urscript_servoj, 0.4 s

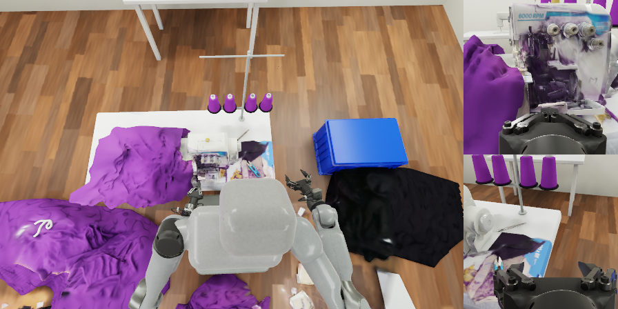R joints 43 -62 -107 138 40 -20 -17, 289 -329 213, 77 22 -60, 27 -96 0, 89. L joints 111 -67 -21 -111 -8 -13 -7, 294 185 68, 93 -20 -32, -21 -98 0, 0. Camera 11 18 1403, 31 -2 -95, -3 -100 1
servoj([0.7423, -1.0835, -1.8697, 2.4135, 0.6997, -0.3435, -0.2949]) # right
rq_move(0) # right
servoj([1.9290, -1.1607, -0.3739, -1.9333, -0.1437, -0.2186, -0.1297]) # left
rq_move(255) # left

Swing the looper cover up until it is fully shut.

servoj([1.8377, -1.2488, -0.3521, -2.0946, -0.1438, 0.1170, -0.2294]) # left
rq_move(254) # left
